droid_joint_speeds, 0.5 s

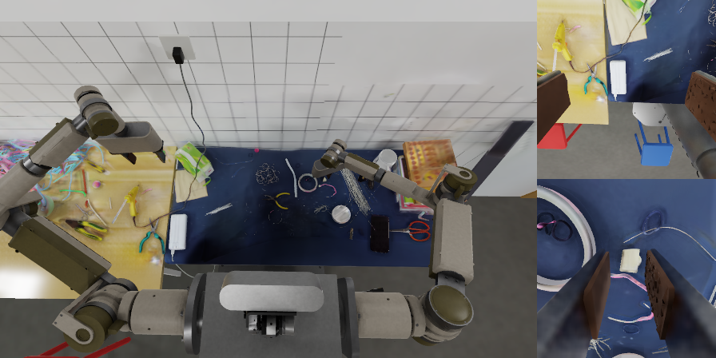R joints -22 67 -75 -108 -76 -147, 536 -240 44, 0 1 -100, 35 -94 -1, 25. L joints -30 37 -103 -114 108 -57, 420 379 467, 1 -1 -100, 5 -100 1, 84. Camera 42 -3 1260, 37 1 -93, 1 -100 -1

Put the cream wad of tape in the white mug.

[0.00, 0.01, 0.01, 0.00, 0.01, -0.01, 0.57, 0.00, 0.00, 0.00, 0.00, 0.00, 0.00, 0.00]
